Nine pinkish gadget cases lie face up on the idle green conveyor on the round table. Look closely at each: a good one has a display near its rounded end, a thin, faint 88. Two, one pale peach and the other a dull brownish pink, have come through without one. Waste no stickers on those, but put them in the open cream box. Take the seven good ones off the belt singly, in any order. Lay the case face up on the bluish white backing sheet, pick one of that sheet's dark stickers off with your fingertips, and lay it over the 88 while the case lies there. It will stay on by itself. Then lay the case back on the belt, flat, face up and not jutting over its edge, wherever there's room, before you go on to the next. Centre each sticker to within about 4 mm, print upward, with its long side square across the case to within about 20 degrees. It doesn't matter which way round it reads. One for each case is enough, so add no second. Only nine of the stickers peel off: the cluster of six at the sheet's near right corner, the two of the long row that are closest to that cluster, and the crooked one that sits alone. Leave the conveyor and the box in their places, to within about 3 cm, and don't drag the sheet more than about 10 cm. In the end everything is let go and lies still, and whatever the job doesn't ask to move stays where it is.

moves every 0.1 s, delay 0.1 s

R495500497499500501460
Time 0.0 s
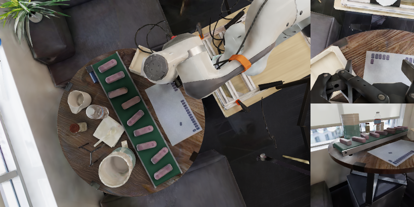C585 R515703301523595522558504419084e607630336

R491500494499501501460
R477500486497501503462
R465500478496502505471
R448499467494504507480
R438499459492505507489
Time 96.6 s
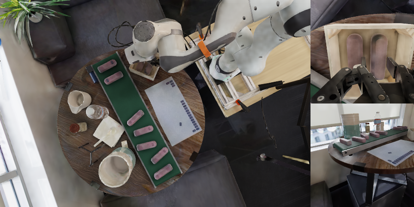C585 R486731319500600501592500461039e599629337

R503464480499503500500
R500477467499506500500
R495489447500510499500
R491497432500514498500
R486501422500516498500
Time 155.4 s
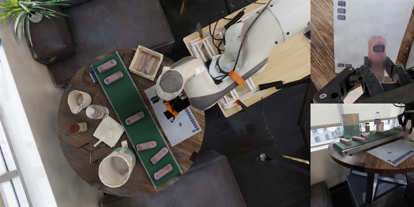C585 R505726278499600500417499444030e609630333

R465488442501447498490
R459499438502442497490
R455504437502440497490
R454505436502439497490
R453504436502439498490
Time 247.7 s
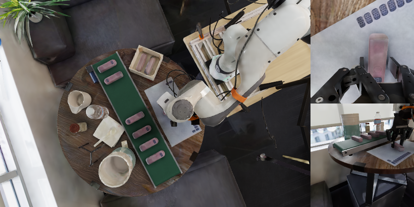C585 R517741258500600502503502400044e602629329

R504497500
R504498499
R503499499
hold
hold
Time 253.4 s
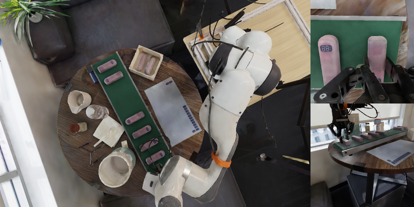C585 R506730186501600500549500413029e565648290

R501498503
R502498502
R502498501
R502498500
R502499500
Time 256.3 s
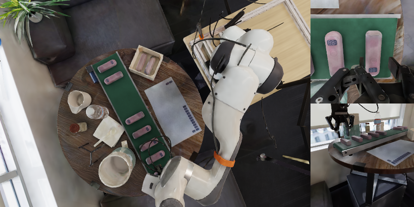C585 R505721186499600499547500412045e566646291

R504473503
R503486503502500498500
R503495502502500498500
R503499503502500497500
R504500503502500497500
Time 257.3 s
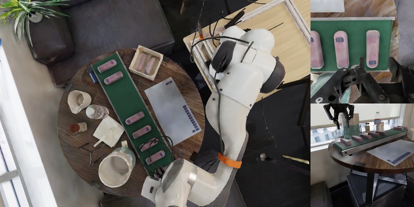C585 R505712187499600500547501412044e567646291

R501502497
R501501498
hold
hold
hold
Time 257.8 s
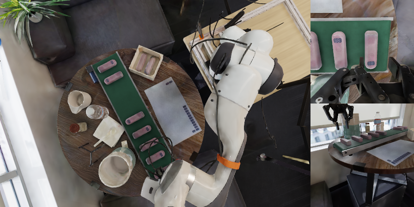C585 R506713186501600500547500412044e566647290

hold
hold
hold
hold
hold
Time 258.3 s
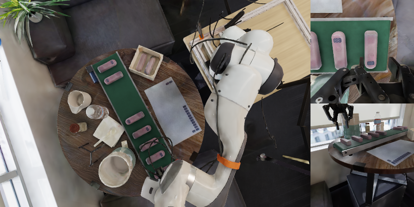C585 R506713186501600500547500412044e566647290

hold
hold
hold
hold
hold
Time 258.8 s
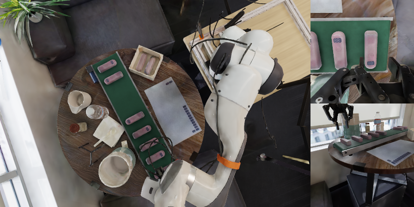C585 R506713186501600500547500412044e566647290

done
